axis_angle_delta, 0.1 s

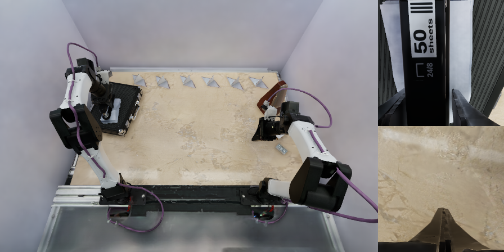R 245 -285 93, 34 39 -85, 10 -92 -38, 0. L 410 421 121, 29 -1 -96, -1 -100 1, 34. Camera -106 21 856, 48 0 -88, 0 -100 0

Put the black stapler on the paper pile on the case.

right position: 0.0 0.0 0.0
left position: 0.1 0.3 -1.6; rotation: 0.35 -0.19 0.92 1.2; gripper: 0.9
